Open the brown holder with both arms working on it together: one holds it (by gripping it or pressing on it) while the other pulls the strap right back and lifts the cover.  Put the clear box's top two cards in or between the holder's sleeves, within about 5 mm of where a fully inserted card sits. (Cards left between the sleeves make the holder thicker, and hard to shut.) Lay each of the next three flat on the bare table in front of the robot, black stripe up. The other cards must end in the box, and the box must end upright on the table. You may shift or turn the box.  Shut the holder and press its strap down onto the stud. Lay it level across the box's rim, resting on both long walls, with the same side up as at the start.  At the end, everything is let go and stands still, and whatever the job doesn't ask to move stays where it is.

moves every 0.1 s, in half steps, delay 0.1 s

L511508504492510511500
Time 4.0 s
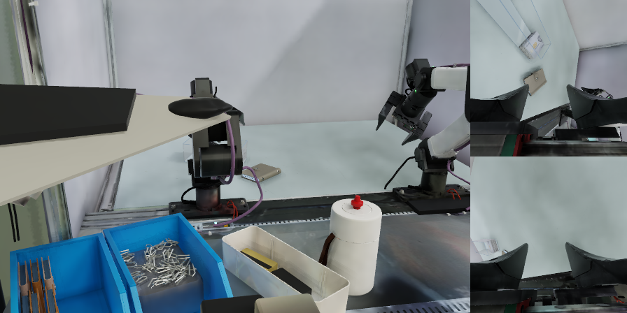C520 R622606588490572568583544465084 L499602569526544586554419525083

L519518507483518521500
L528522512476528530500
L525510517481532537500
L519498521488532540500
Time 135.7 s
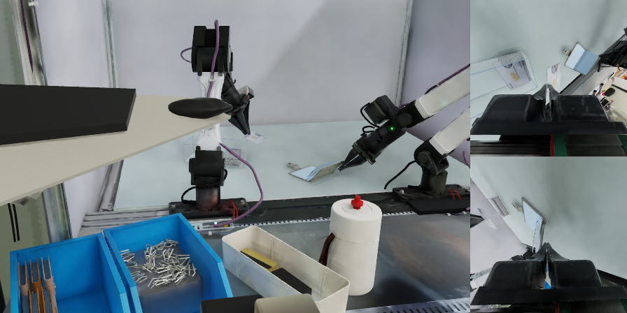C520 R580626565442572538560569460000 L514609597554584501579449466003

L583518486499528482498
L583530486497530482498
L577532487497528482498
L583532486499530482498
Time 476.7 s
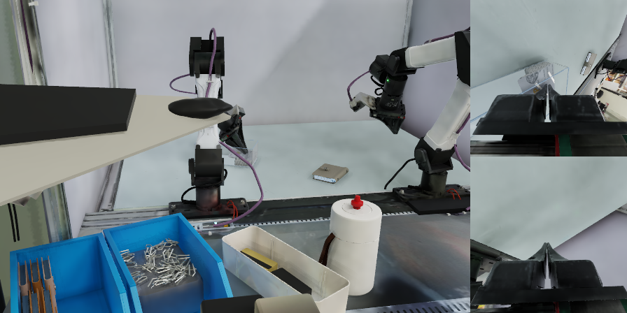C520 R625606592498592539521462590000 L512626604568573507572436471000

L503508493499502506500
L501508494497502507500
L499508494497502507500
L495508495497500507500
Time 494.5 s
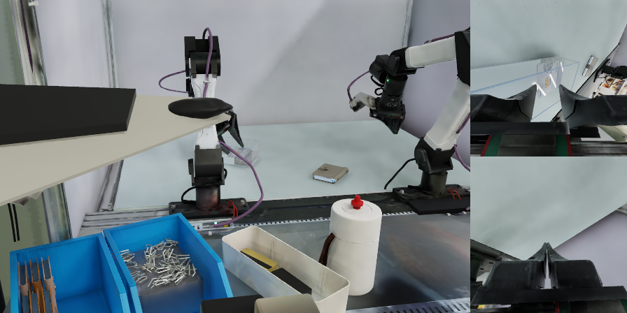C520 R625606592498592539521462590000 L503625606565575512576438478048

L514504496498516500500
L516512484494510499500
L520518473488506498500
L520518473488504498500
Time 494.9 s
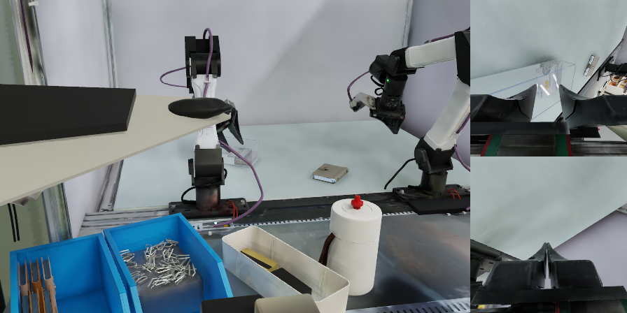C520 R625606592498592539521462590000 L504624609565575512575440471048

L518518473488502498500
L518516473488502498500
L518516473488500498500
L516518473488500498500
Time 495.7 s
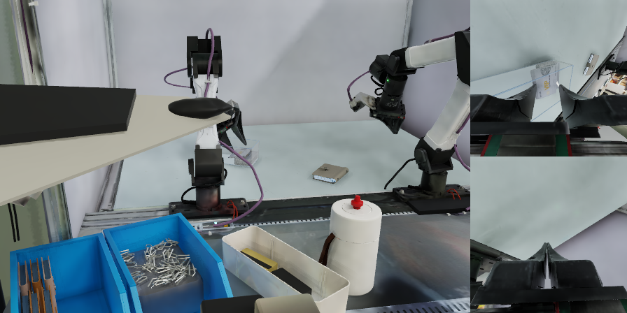C520 R625606592498592539521462590000 L506624608565575510574440470048

L509512478490498497500
L507510481492498499500
L507510481492500499500
L508510483492500499500
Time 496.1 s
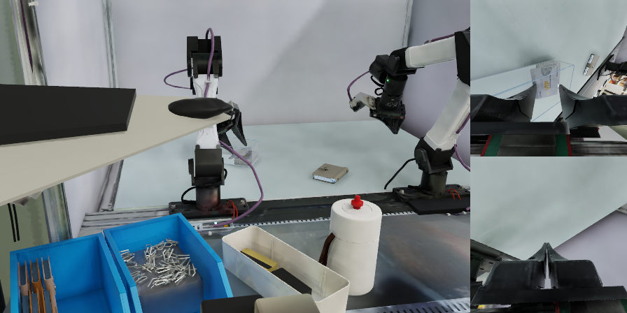C520 R625606592498592539521462590000 L506625607565575511574440471048

L506508483492500499500
L506508485492502499500
L504508487492502501500
L501508492
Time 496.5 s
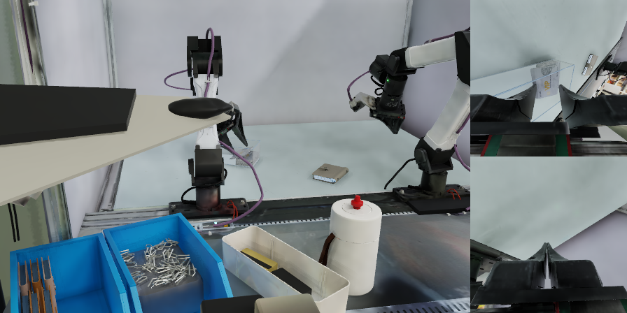C520 R625606592498592539521462590000 L507625606566574510574439472048

L499508492
L497508494
L497508494
L497508496
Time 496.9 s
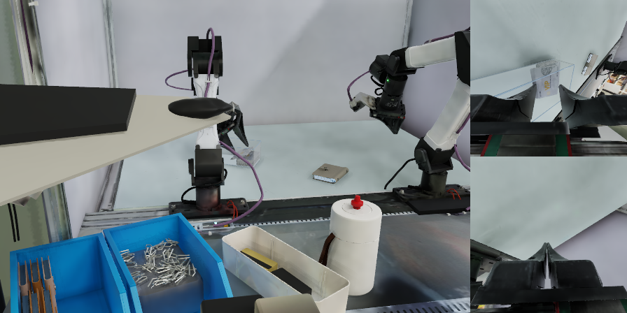C520 R625606592498592539521462590000 L508625606566575509574438472048

L495508497
L496506499
L496506501
L496506503
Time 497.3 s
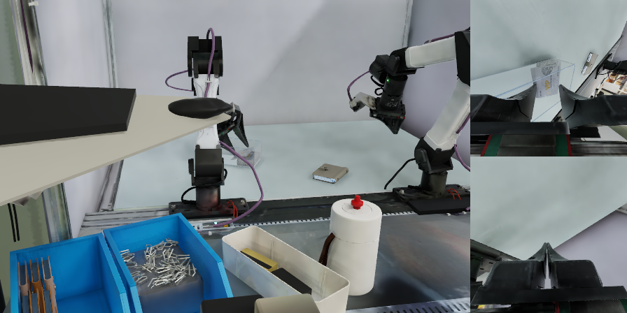C520 R625606592498592539521462590000 L508625605566575508574438473048

L496504503
L496504503
L496504503
L496504503
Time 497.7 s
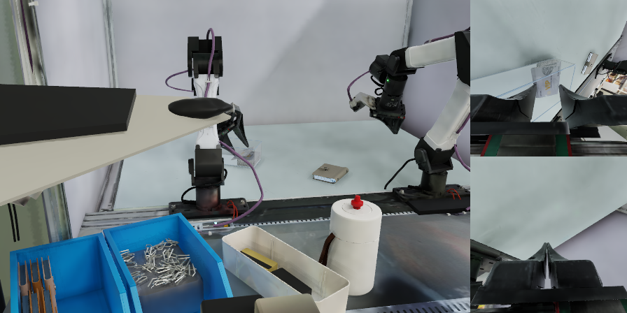C520 R625606592498592539521462590000 L508625605566575508574438473048

L496504503
L496504503
L496504503
L496502503
L496502503
L498500502
L500496500502498502500
L500492500
L500488500
L500482498
L500478498
L500474498
L500470498
L500470500
L501470504
L501470508508498499500
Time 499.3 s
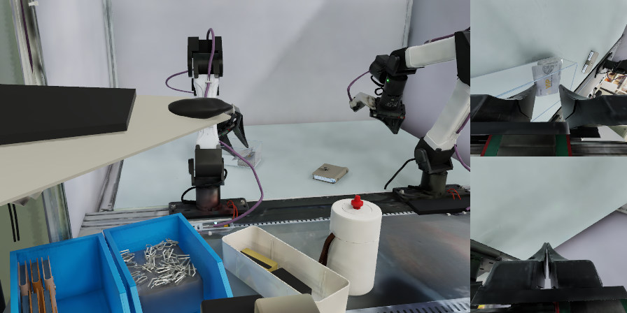C520 R625606592498592539521462590000 L507625603565576505574438475048

L501468510510498499500
L504468512510498497500
L504468512510498497500
L502472514512498496500
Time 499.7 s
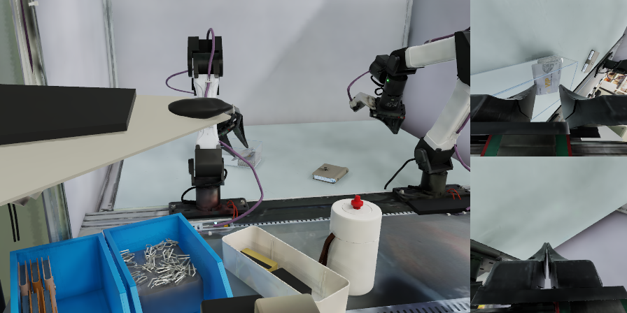C520 R625606592498592539521462590000 L507625603564576505575438476048

L502478514510500497500
L502488512508500497500
L501496508
L501498508
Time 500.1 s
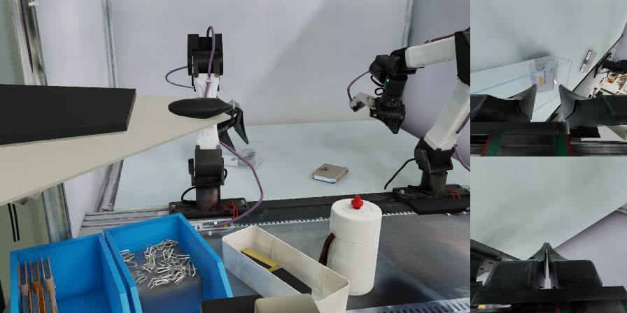C520 R625606592498592539521462590000 L507622603564576507575439475048

L501498508
L501498508
L501500508
L501500508
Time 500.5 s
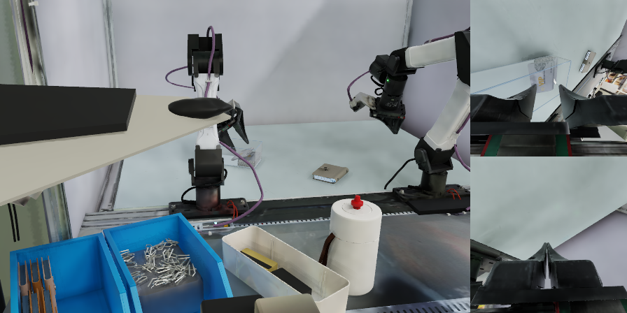C520 R625606592498592539521462590000 L508622603565576507575438475048

L501502506
L501502506
L498504502
L500504502
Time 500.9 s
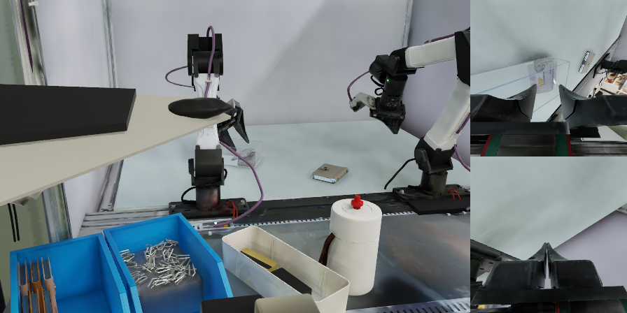C520 R625606592498592539521462590000 L508621604565575508574438474048

L500504500
hold
hold
L498504498
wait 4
L490502499501500504507
L480502501501500508507
L476508500504500514511
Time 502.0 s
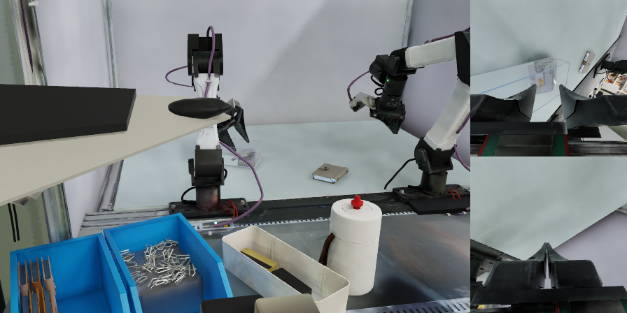C520 R625606592498592539521462590000 L508621604565575508574438473052

L470512500505500519506
L471522498505500521506
L475524498505500523500
L481528495507500521500
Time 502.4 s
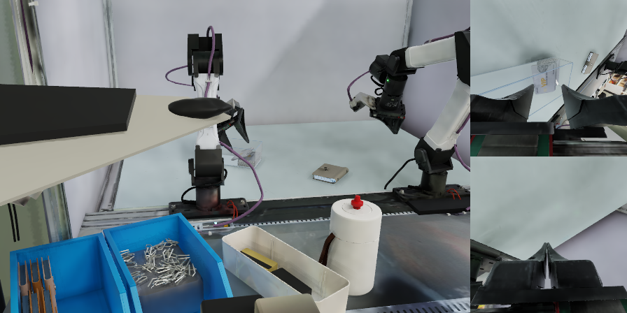C520 R625606592498592539521462590000 L506622605562577510576442472061

L484524490505500519500
L486522488502500516500
L493516491504500512500
L497512490503500510500
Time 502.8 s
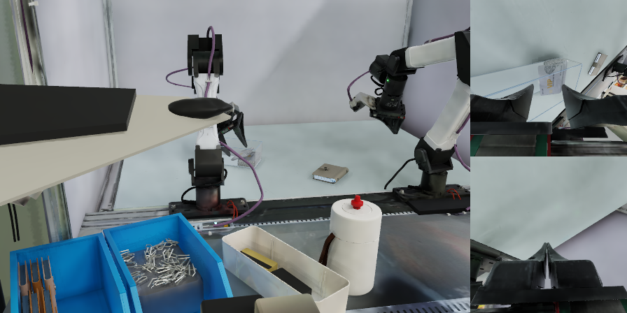C520 R625606592498592539521462590000 L505626605559580511579446472061

L500512488501500510500
L498506488501500510500
L497502490501500510500
L494502489499498508500
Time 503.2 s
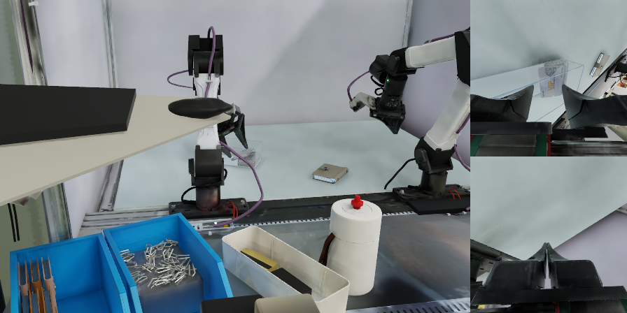C520 R625606592498592539521462590000 L505627605558580511579447471061

L492502489499498508500
L492502489499498508500
L494500489499498508500
L495496495
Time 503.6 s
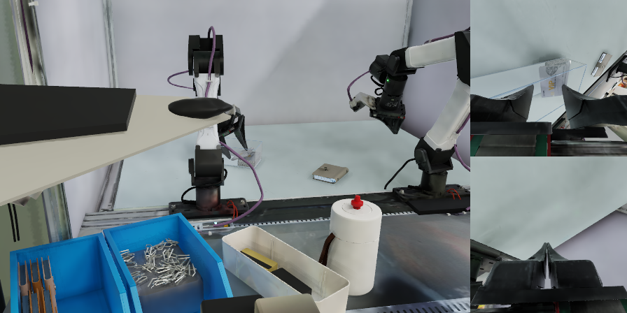C520 R625606592498592539521462590000 L505628604557582511580448471061

L498494498
hold
hold
hold
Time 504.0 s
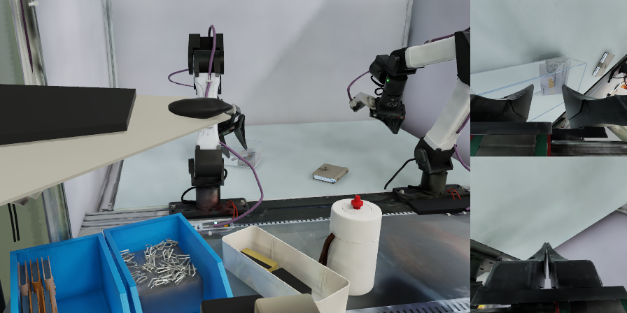C520 R625606592498592539521462590000 L504627604555583512582450471061

hold
L508502497
L514500496
L518500495
L519496495
L516492498
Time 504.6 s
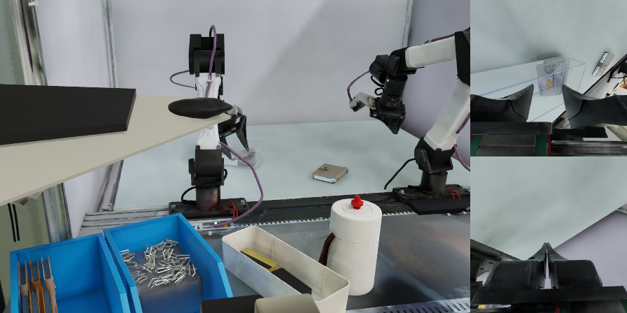C520 R625606592498592539521462590000 L506628603555583511582450472061

L514490498
L512490500
L512492498
L512492498
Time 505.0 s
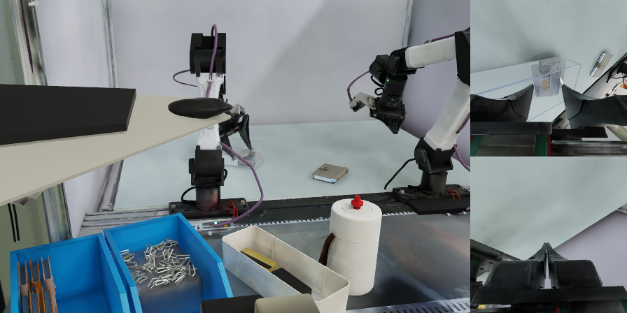C520 R625606592498592539521462590000 L508627602555583511582450471061

L514492498
L516492496
L516492496
L514492498
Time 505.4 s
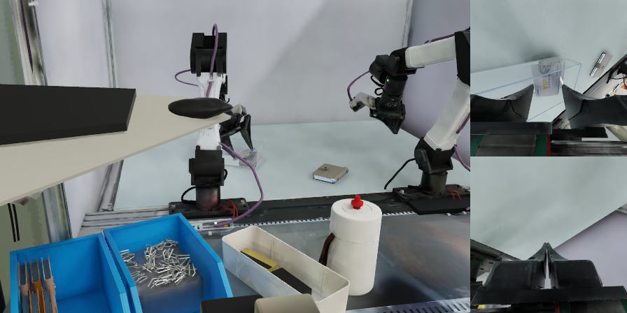C520 R625606592498592539521462590000 L509627602554584511582451472062

L510492499
L506494501
L506496501
L504496501
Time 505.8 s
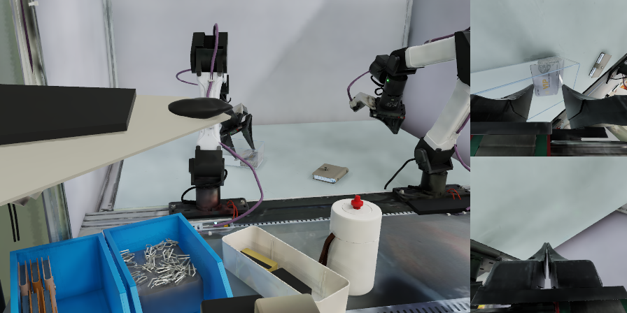C520 R625606592498592539521462590000 L510626602554583511582451472062

L504496501
L504496501
L504496501
L504496501
L504496501
L504496501
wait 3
L498494502
L495492505502496498500
L483488509502496502489
L470486513503496508489
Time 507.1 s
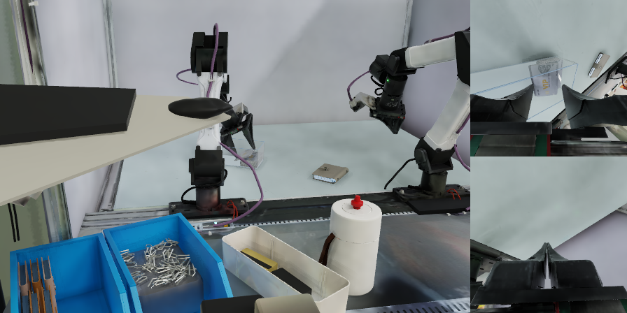C520 R625606592498592539521462590000 L511625602555583512582450472060

L460490516504498514474
L448494518505498518482
L442506519507500523470
L440518515506500527482
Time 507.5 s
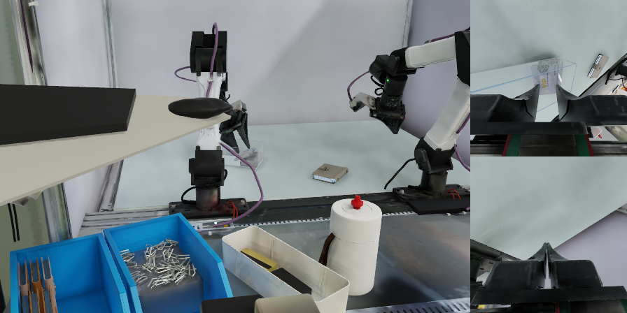C520 R625606592498592539521462590000 L509624603553583514583452471032

L443526512506502527471
L449530514506502525483
L453532513505500521491
L459530512503500518500
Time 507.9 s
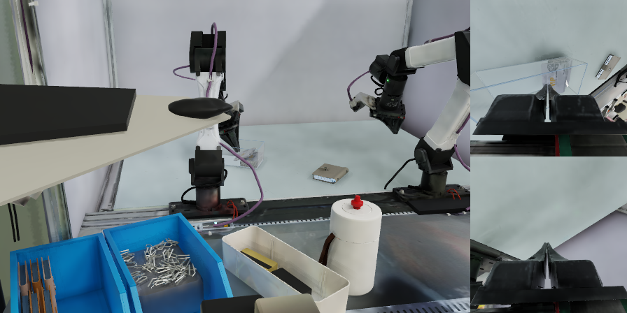C520 R625606592498592539521462590000 L504625605547587516586459470000

L467532507500500516500
L472538500498500512500
L476542500498500512500
L477542497497500510500
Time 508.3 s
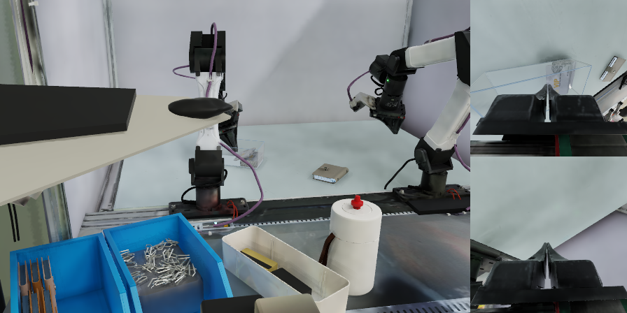C520 R625606592498592539521462590000 L503626606545587518587462469000

L479542495496500511500
L481542495496500511500
L481540495496500511500
L481538495496500511500
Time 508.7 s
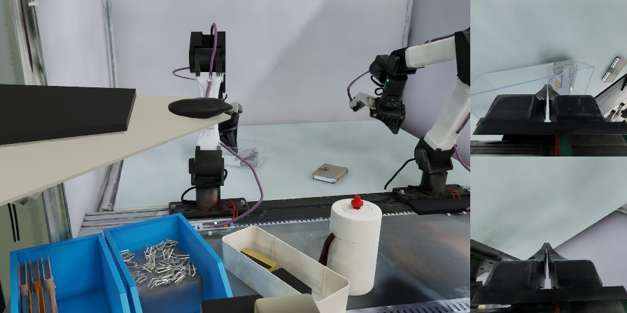C520 R625606592498592539521462590000 L503627606545587519587462469000

L479536495494500511500
L479534495494500511500
L479532495494500511500
L479532495493500509500
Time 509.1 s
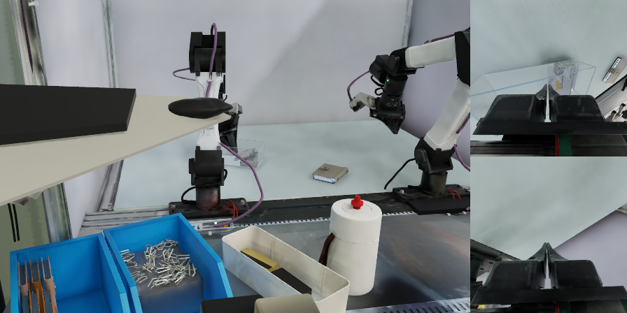C520 R625606592498592539521462590000 L503628606544587520587463469000

L483530494493500509500
L487524494495500507500
L492512497
L496502499
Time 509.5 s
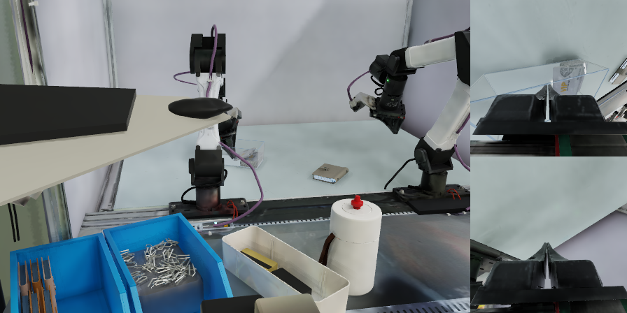C520 R625606592498592539521462590000 L501632605541590517589465470000

hold
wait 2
L506498497
L512498496
L514496496
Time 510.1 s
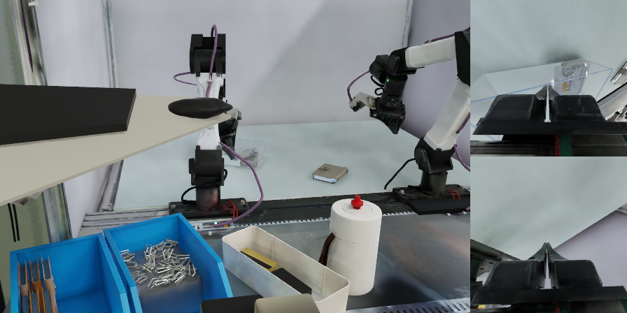C520 R625606592498592539521462590000 L501632605540590517589466470000

L518492497
L516488500
L518484499
L522482499
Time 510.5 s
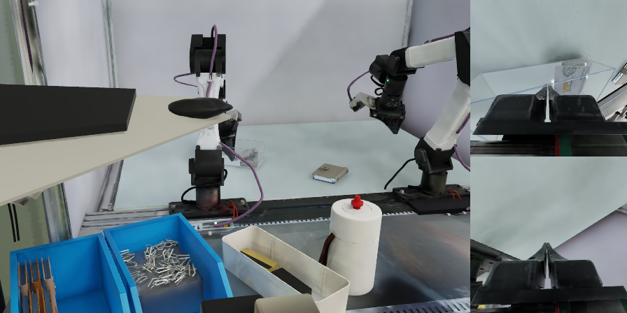C520 R625606592498592539521462590000 L501633605540590516589466470000

L522480497
L522478497
L520476499
L520476499
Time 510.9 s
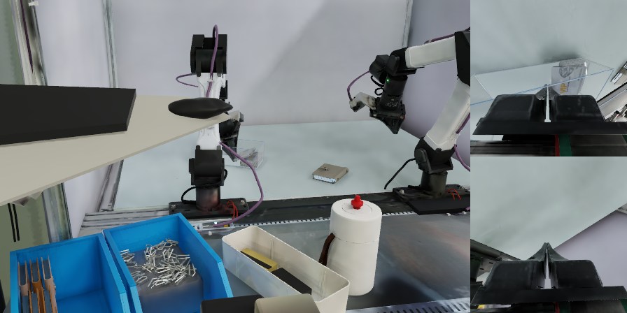C520 R625606592498592539521462590000 L502633604540590515589466469000

L520474501
L520474501
L518472501
L518472501505498495500
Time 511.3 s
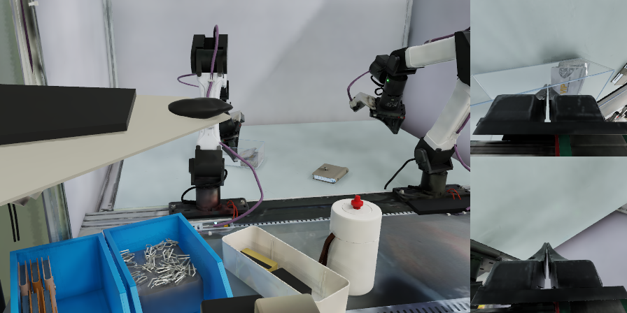C520 R625606592498592539521462590000 L503634604539591515589466470000

L516472502505498495500
L516472502505498495500
L516476502
L512484500
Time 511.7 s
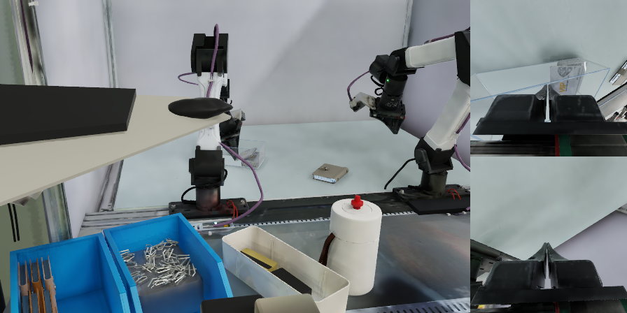C520 R625606592498592539521462590000 L504632604539590517589467470000

L508494499
L504500497
L504502497
L504502497
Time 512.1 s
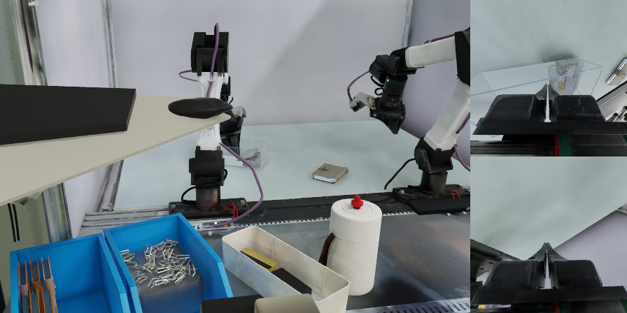C520 R625606592498592539521462590000 L505630604540590518589467470000

hold
hold
hold
L498504500
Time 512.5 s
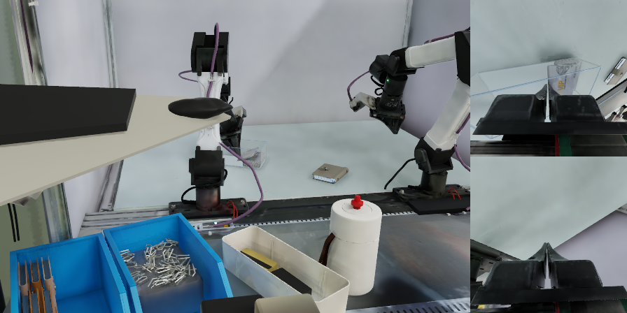C520 R625606592498592539521462590000 L505630604541589518589465470000

hold
L491504505498498502500
L481502511
L479488511
L479474511
L491458509
L501448506
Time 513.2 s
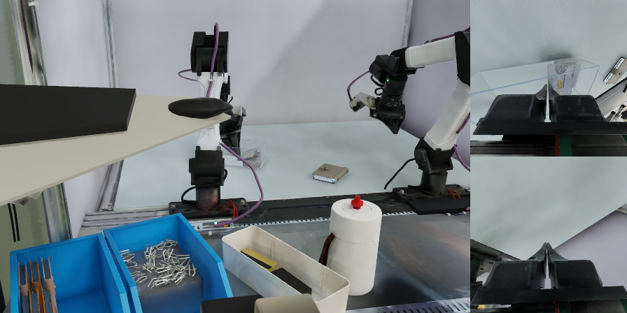C520 R625606592498592539521462590000 L505628604541589518589465471000

L521454495
L533458489
L537464491
L533474493
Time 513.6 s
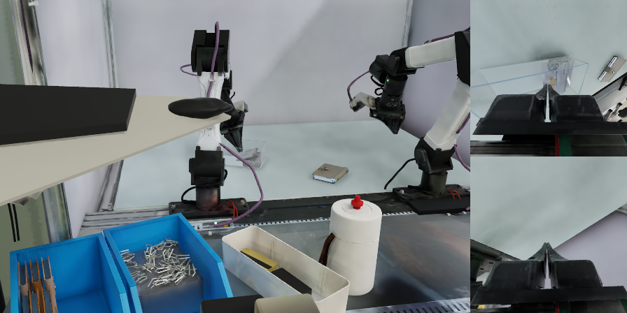C520 R625606592498592539521462590000 L508624603542589517588464470000

L521486495501494504500
L515494494501494504500
L513496494501494504500
L508496499503494506500
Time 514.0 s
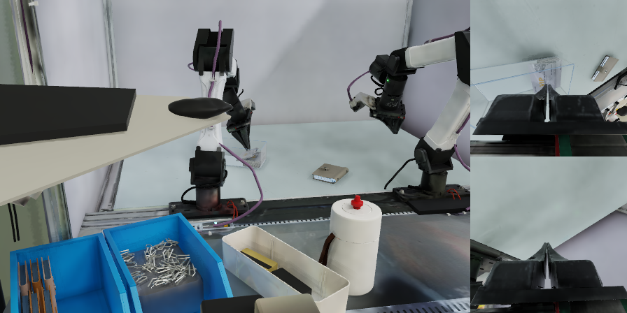C520 R625606592498592539521462590000 L513623601543589515588463470000

L505500505505494505500
L501504508507496505500
L497508508507496507500
L496506511507496507500
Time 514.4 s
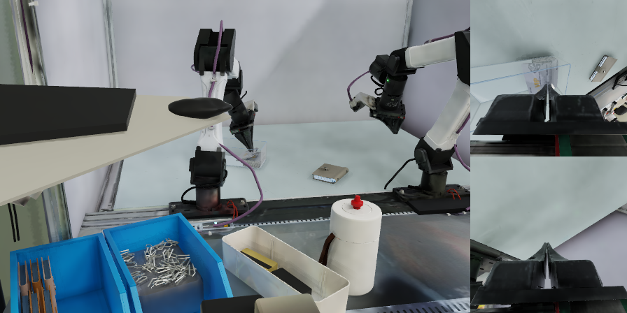C520 R625606592498592539521462590000 L516624600543589515588462471000

L494500513507496507500
L492498513507496507500
L492498513507496507500
L492498511505498507500
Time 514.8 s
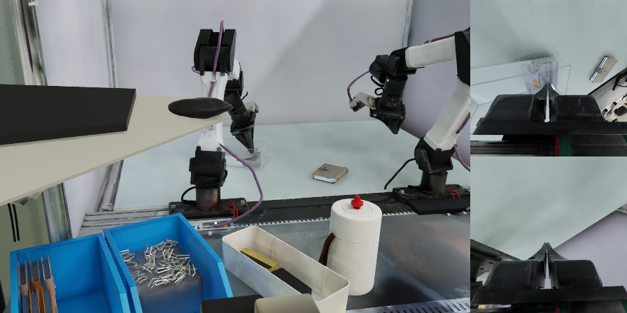C520 R625606592498592539521462590000 L516624600543589515588462471000

L489498510505498507500
L491496509505498505500
L493496509505498505500
L495496507
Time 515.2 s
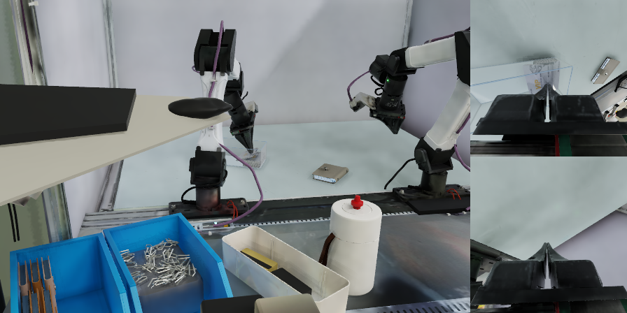C520 R625606592498592539521462590000 L515625601541590517589465471000

L499496504
hold
hold
hold
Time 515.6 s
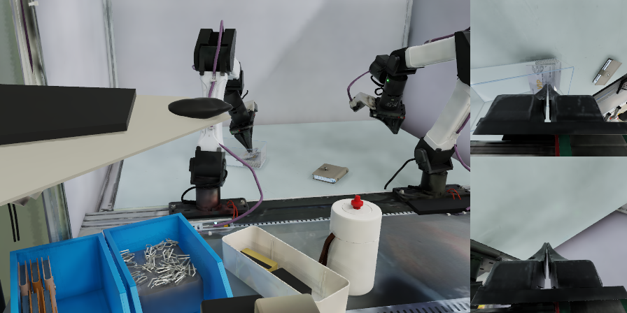C520 R625606592498592539521462590000 L515624601539590518590467471000

hold
L502504500
L502510500
L502510500
L502516498
L503520493
L503524493
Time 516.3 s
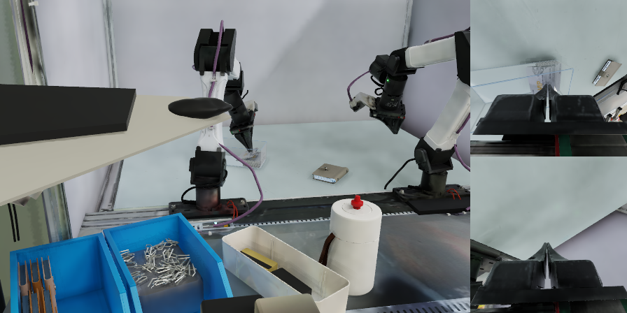C520 R625606592498592539521462590000 L515625602540590520590467471000

L503526493
L501524494
L501522494
L501522494
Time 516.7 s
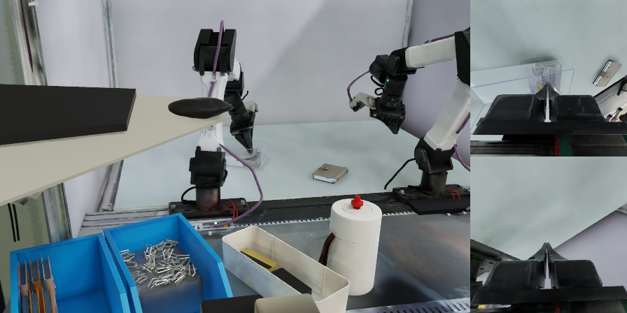C520 R625606592498592539521462590000 L515625602540590520590467471000

L501522494
L501522494
L501522494
L501522494
L501520494
L501520494
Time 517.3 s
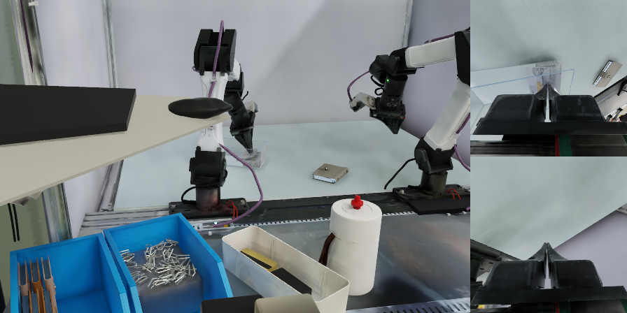C520 R625606592498592539521462590000 L515625602540589520590467471000

L501520494
L501520494
L501520492
L501520494
L501518492
L501518492
L501518492
L501518492
L501518492494502501500
L501518492494502501500
L501518492494502501500
L501518492494502501500
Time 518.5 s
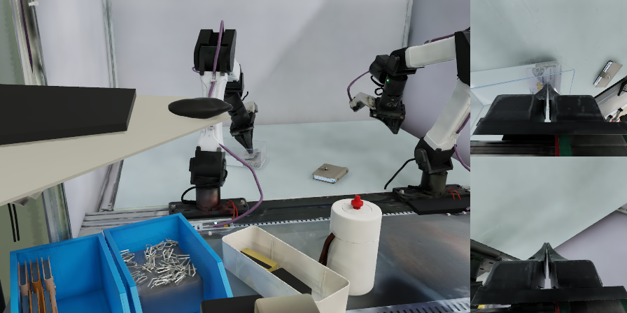C520 R625606592498592539521462590000 L515626602540589521590467471000

L499514494
L499508496
L499510496
L499508496
